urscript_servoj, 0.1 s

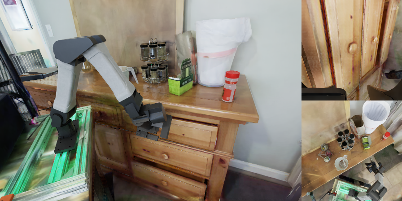R joints -26 117 55 -12 -42 23, 343 -23 -94, 47 52 -71, -49 -52 -70, 74. Camera 207 -587 340, 25 85 -47, 95 -32 -7
servoj([-0.4467, 2.0471, 0.9575, -0.2103, -0.7385, 0.4082])
rq_move(0)

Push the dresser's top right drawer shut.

halt
